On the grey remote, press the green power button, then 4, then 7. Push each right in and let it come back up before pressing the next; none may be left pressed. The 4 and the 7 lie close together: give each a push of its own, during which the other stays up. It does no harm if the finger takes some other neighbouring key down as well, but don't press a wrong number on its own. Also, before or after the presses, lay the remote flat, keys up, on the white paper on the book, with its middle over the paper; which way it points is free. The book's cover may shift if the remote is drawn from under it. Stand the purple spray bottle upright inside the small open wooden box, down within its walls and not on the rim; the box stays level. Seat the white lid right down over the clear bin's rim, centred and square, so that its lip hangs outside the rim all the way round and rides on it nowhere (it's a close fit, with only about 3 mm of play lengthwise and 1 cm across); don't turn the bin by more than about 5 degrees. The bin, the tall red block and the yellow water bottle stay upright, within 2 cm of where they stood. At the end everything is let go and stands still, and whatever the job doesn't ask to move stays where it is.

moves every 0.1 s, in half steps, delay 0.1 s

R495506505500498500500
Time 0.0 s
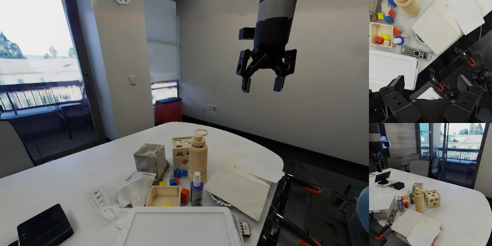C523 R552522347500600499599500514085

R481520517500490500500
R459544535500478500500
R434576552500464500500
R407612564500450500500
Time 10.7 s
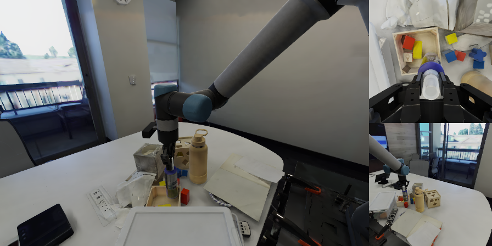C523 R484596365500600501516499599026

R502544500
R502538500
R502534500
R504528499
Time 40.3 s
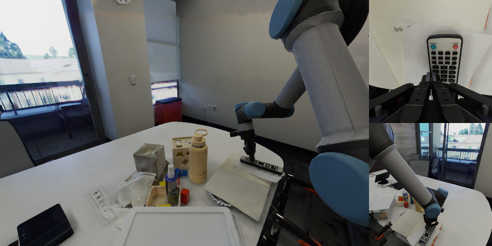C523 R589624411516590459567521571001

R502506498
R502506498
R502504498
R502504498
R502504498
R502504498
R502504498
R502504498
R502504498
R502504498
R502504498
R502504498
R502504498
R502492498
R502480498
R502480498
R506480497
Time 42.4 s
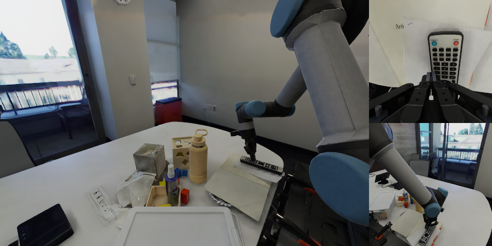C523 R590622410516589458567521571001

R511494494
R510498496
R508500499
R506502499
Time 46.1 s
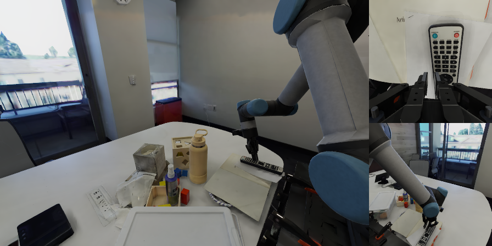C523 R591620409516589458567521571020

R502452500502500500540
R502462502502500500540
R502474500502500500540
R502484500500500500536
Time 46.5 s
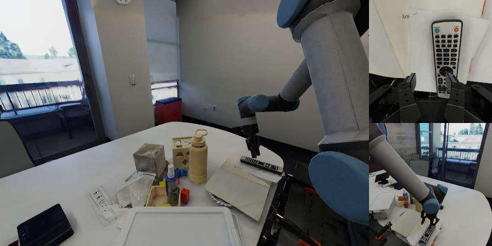C523 R591615409517589459567521571056

R502490500500500500523
R500492500500500500509
R500494502
R500494502
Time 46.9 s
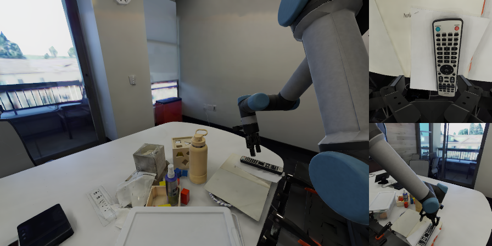C523 R591614409517589458567521571084

R500496502
hold
hold
hold
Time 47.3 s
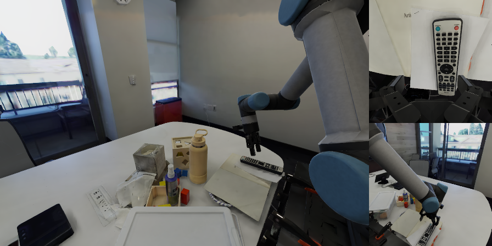C523 R591613409517589459567521571085

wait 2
R485496496
R441486486504494501500
R377470466511488502500
R304450434517480505500
R240434390521474507500
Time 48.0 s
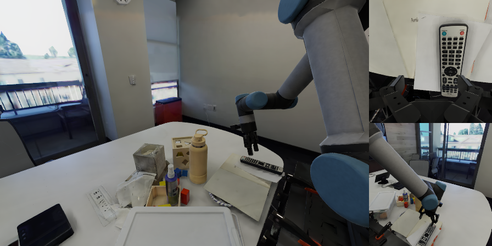C523 R585611408517590461565519573085

R280444401517478507500
R255436361518474509500
R323454388513480508500
R297444346514476512500
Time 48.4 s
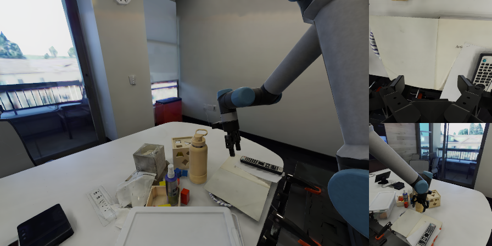C523 R557604396518594470557515581085

R349458375512482510500
R325448331512478512500
R319442295511474516500
R357452327508478513500
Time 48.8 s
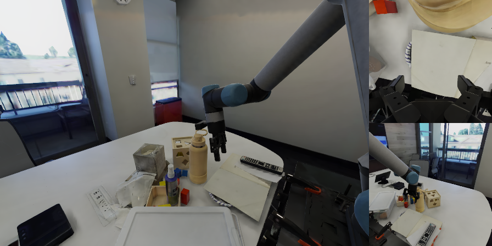C523 R536598380516596477549512586085

R364452310509478515500
R388456320506480513500
R411464347504484511500
R440476386503488508500
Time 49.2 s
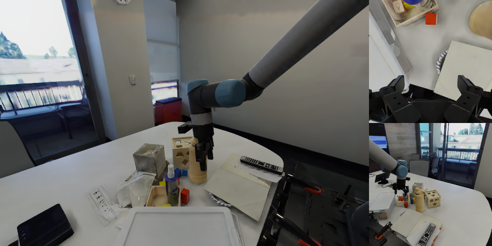C523 R519592358513598482541512591085

R466486429501492504500
R483494458
R492498477
R496500487
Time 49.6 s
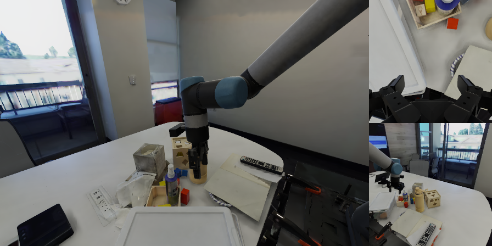C523 R513589348511598483537512592085

R498502490
R501502494
R501502496
hold
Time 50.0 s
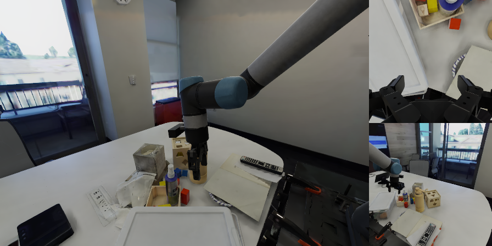C523 R513589346511598483536512592085

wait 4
R482502501502498502500
R430512496507492503500
R355528480511484506500
R273552451518476509500
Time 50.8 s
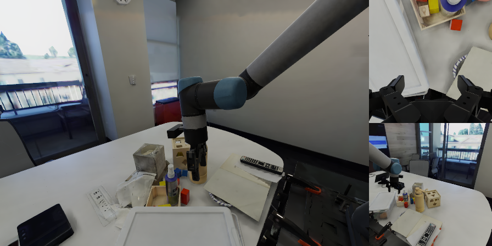C523 R510589346511598484535511593085

R299548453515480508500
R252568414518474511500
R313554428512480508500
R280574385514476512500
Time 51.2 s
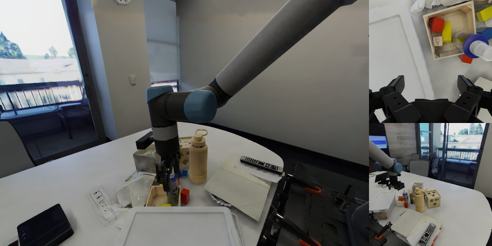C523 R485595340508599491526506596085

R268588349514474514500
R312574370512480512500
R321578354510480512500
R361566375508484511500
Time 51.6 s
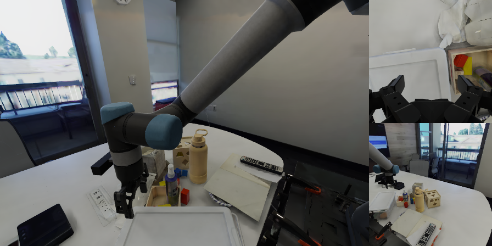C523 R460603326504600497516502599085

R403550409505490507500
R439534441503494506500
R466522467
R483514485
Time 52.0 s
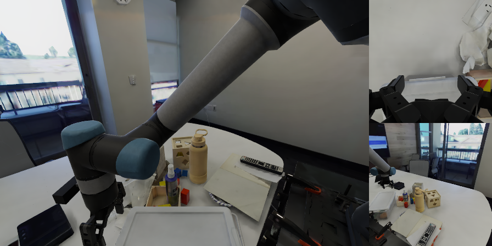C523 R447609314501600500511500599085

R491508493
R493506497
R496506499
R498504500
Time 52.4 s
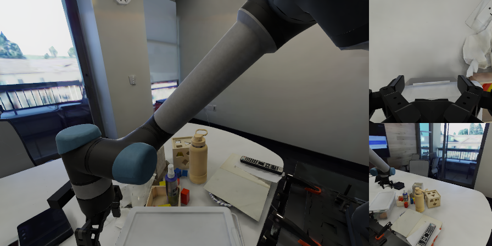C523 R445610312500600500511500599085

hold
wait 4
R502510502
R504522501
R506534501500498498500
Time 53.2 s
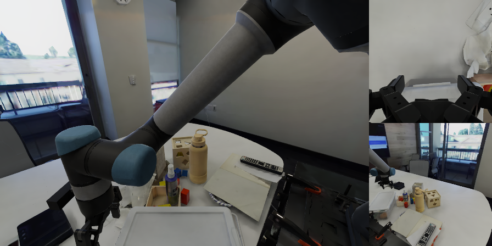C523 R445611312500600500511500599085

R508544501
R510548500
R510550500
R508540501
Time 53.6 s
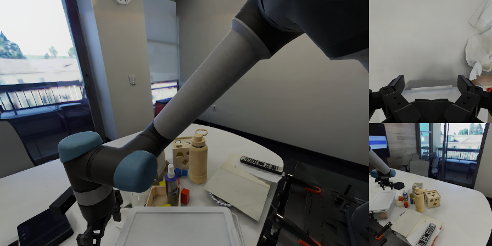C523 R445615312500600500510500599085

R510534500
R514526500
R525520502
R535514504
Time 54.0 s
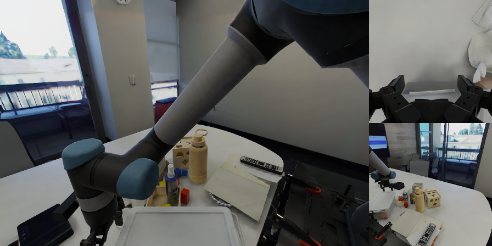C523 R446619312500600500510500599085

R534508507
R534504507
R532498507
R526496508
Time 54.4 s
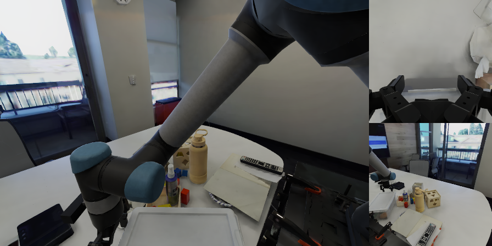C523 R450621312501600500510500599085

R521494507
R515494506
R511492506
R507492505
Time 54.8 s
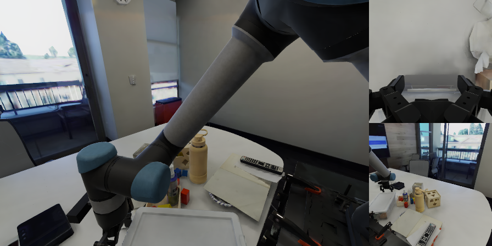C523 R453622312501600500510500600085

R505494505
R499494504
R495494505
R487490504
R481486505
R481476505
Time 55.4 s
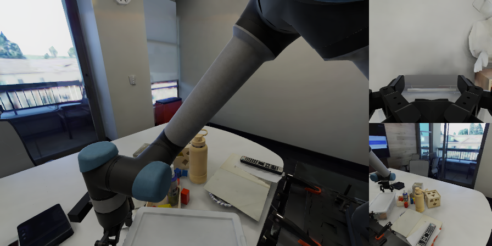C523 R453621313501600500510500599085

R482466503
R484460503
R486452502
R486448500
